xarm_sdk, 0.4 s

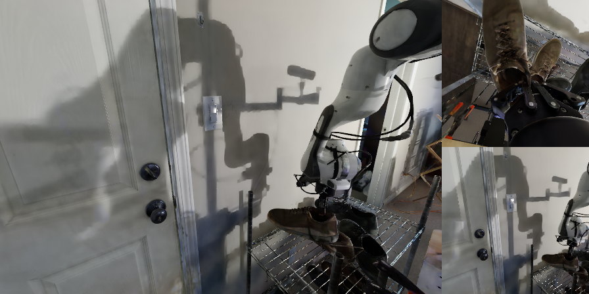R 426 -162 -33, -2 4 -100, 31 -95 -4, 7. Camera 141 554 476, 80 -55 -27, -57 -82 -4
arm.set_servo_cartesian([426.0, -161.8, -32.6, -177.7, 0.3, 18.1])
arm.set_gripper_position(67)

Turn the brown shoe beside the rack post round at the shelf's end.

arm.set_servo_cartesian([425.2, -162.8, -32.7, -177.6, 0.3, 76.1])
arm.set_gripper_position(0)
